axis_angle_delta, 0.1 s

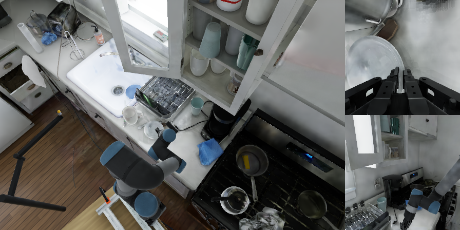R 389 253 41, 14 42 -90, 1 -91 -42, 6. Camera 3 -178 1457, 35 29 -89, 64 -76 0

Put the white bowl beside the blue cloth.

position: -0.1 -0.1 0.3; rotation: -0.84 0.55 -0.03 0.1; gripper: 0.0
